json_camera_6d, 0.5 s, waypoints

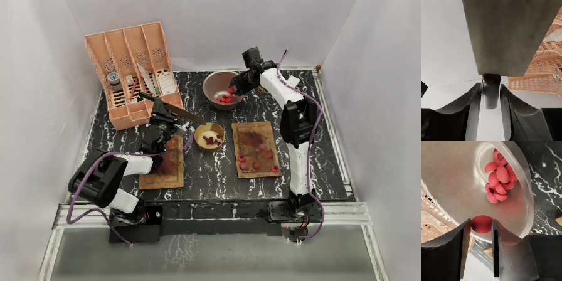R 104 -229 1078, -22 0 97, 46 88 11, 26. L -200 -144 929, 12 -89 44, -30 39 87, 22. Camera 971, -1 -48 -88
{"right": {"position": [0.104, -0.229, 1.078], "rotation": [0.858, -0.474, 0.196, 0.462, 0.881, 0.107], "gripper": 0.026}, "left": {"position": [-0.200, -0.144, 0.929], "rotation": [0.946, 0.241, 0.218, -0.300, 0.390, 0.870], "gripper": 0.022}}

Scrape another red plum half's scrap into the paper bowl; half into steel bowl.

{"right": {"position": [0.107, -0.248, 1.093], "rotation": [0.857, -0.479, 0.190, 0.453, 0.876, 0.165], "gripper": 0.042}, "left": {"position": [-0.200, -0.144, 0.929], "rotation": [0.946, 0.241, 0.218, -0.300, 0.389, 0.871], "gripper": 0.000}}
